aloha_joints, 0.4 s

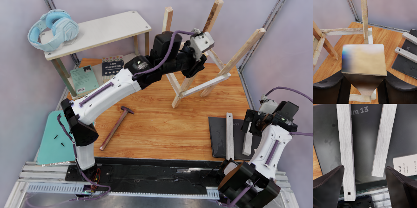R joints -40 55 49 -53 -15 -22, 184 -423 147, 55 -14 -83, -24 -97 0, 69. L joints -55 105 121 -27 5 15, 311 -141 419, 50 -85 -19, -86 -45 -24, 31. Camera -173 15 846, 57 -1 -82, 3 -100 3
[-0.956, 1.837, 2.117, -0.463, 0.082, 0.266, 0.34, -0.700, 0.961, 0.863, -0.926, -0.257, -0.380, 0.76]

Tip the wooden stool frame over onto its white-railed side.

[-0.881, 1.779, 2.032, -0.537, 0.441, 0.629, 0.00, -0.700, 0.961, 0.863, -0.927, -0.257, -0.380, 0.75]
